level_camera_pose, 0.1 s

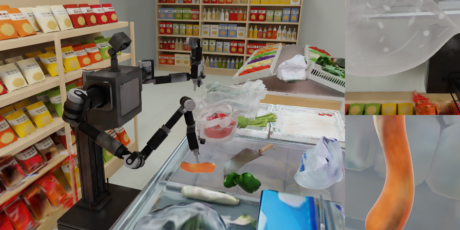R 126 769 1504, 22 97 -2, -7 0 -100, 81. L 161 585 2143, -2 100 3, -36 2 -93, 82. Base. Camera 877, 0 34 94, 100 0 0
R532692626522597498493500400081 L540646786498600503464502407082 B500500500

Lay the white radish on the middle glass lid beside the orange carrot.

R532692625522598498492500400082
